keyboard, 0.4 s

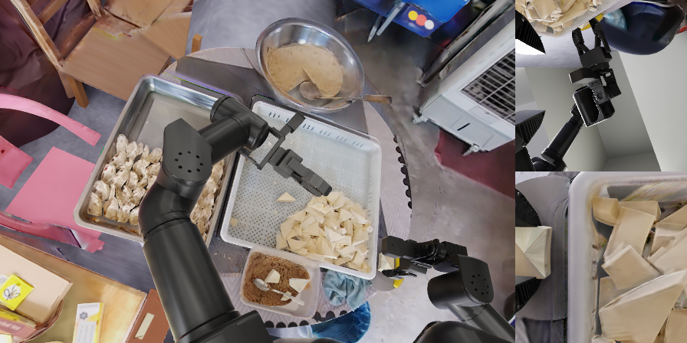R 658 896 121, 0 100 0, 21 0 98, 48. L 370 711 264, 82 1 -57, -19 -94 -28, 62. Camera 913, 24 89 38, 96 -26 0

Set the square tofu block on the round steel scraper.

R> x1
